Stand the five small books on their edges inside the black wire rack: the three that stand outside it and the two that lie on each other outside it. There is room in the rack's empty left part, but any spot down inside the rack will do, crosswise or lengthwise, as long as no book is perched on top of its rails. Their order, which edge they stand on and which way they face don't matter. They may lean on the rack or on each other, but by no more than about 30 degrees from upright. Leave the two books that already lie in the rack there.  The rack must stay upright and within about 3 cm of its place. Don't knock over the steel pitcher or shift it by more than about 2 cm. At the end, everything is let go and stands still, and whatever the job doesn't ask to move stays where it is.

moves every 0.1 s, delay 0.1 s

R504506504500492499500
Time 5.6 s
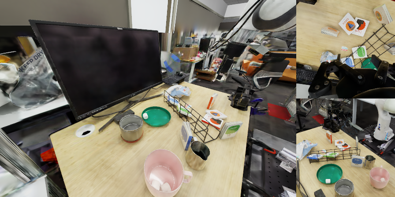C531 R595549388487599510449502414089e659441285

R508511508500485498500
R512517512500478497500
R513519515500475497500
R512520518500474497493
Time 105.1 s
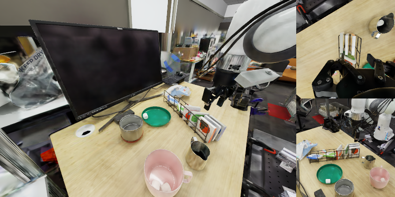C531 R571568343501600504406502465078e634448254

R498493493496498502510
R498493494498499502500
R498495496
R499497498
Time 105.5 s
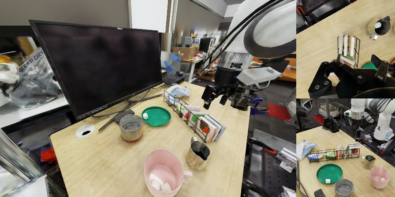C531 R571567341499600501407499464089e635448254

hold
hold
hold
hold
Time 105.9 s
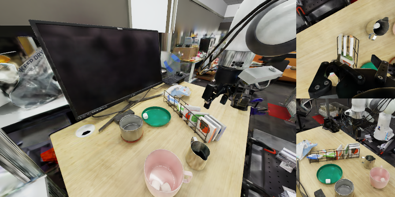C531 R571566341499600501407499464089e635449252

hold
hold
hold
hold
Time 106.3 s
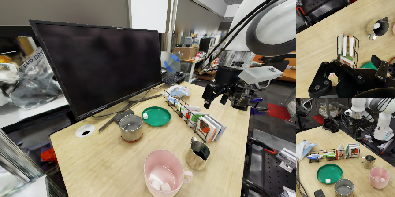C531 R571566341499600501407499464089e635449252

hold
R500502500
hold
hold
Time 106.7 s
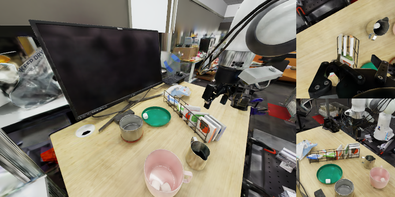C531 R571566341499600501407499464089e635449252

hold
hold
hold
hold
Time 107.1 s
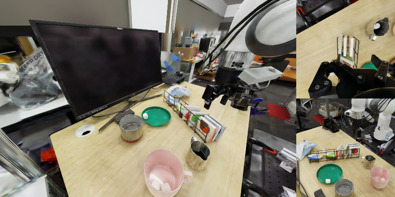C531 R571566340499600501407499464089e635449253

done
